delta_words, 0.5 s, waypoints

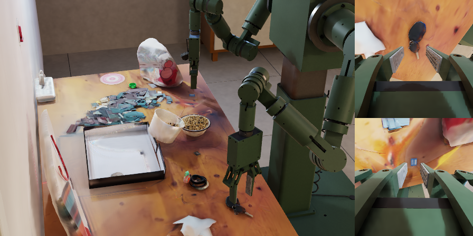R 66 1047 2026, 0 100 0, 7 0 100, 31. L 187 1042 1302, 0 100 0, 81 0 59, 53. Camera 1106, 0 51 86, 100 0 0

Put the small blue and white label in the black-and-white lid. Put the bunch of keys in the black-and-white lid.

R down 44 open 1 L down 42 ccw 1 close 1
